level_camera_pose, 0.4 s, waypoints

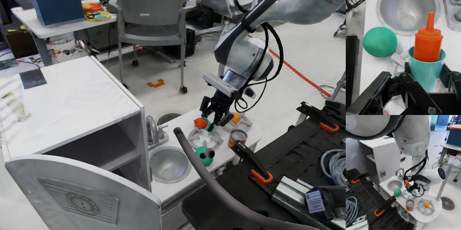R 126 603 656, -49 80 -33, -56 0 83, 45. Camera 685, 0 64 77, 100 0 0
R531651414451580467444500583045

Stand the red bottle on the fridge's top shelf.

R532653415471594480438498578005
